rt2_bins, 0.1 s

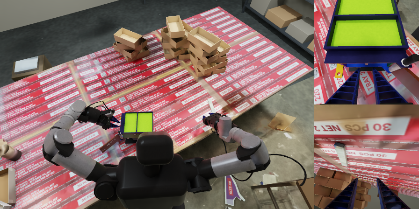R 433 -405 79, 68 4 -74, -28 94 -21, 41. L 364 204 161, -3 -75 -66, -100 4 0, 28. Camera -200 -37 1220, 55 -1 -83, -6 -100 -3

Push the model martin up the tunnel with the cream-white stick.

0 128 120 127 129 131 123 152 128 128 128 128 128 128 186
